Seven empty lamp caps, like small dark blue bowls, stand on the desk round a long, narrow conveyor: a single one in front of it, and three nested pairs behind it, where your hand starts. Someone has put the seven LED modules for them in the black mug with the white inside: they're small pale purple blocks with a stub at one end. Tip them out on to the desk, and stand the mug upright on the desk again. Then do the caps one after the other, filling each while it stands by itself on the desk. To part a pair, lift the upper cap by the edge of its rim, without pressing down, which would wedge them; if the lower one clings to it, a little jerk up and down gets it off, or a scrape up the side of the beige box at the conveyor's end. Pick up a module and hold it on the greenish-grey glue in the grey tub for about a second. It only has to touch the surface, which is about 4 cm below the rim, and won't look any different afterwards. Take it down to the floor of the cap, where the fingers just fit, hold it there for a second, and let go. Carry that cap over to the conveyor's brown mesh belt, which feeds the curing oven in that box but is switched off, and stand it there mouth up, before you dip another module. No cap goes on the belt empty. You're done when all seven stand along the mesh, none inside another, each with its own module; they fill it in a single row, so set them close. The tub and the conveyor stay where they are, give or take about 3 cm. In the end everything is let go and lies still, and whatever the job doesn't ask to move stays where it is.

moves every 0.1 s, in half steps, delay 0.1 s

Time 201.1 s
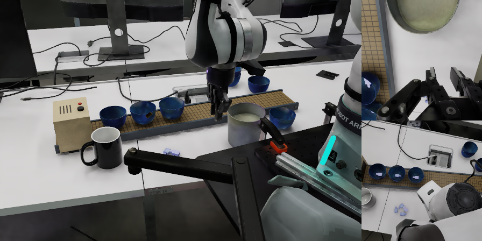C533 R523632469498600506527506404029e546468431

R418540488495502497500
R434534494
R429538493
R425542492497502497500
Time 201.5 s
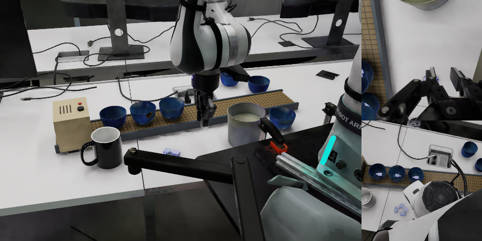C533 R514635466498600504527505404029e541471428

R416546489495504497500
R432540494
R434542496
R441544498497502497500
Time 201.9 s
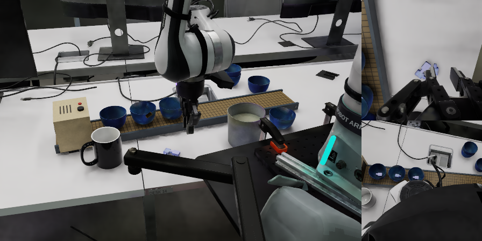C533 R502639462498600502526503404029e534475425

R444544499
R446542499
R452538501
R461532503
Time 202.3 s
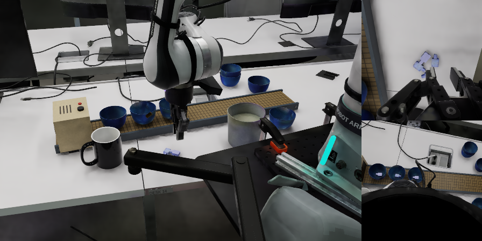C533 R495642459499600501526502403029e529479423

R471530506497502497500
R475530507
R477530508
R477530508
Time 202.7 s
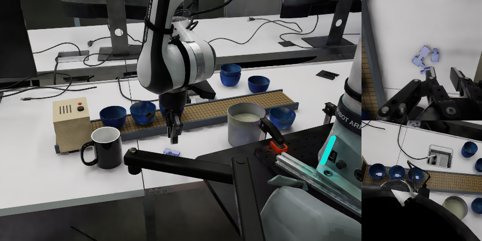C533 R492645458499600501525501403029e527481423

R477530507
R478530504
R481526505
R486522508
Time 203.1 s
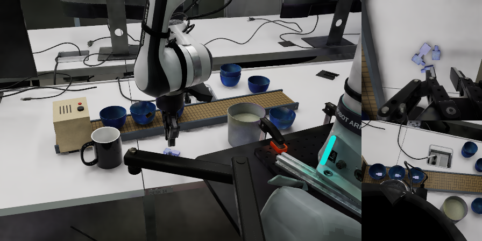C533 R490646458499600500525500403029e525483423

R488518510
R491516511
R492514508
R492514508
